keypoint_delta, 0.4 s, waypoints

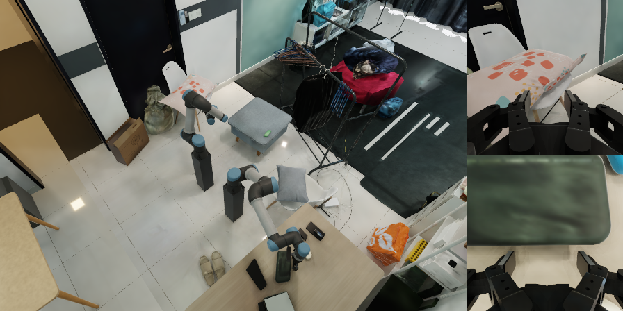R 421 1952 527, -4 100 1, 17 -1 99, 75. L -289 2029 2154, -22 25 94, 97 17 18, 43. Camera 2728, 0 80 60, 100 0 0

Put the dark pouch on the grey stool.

R491507504500500493500502502 L500500500496499499504501501
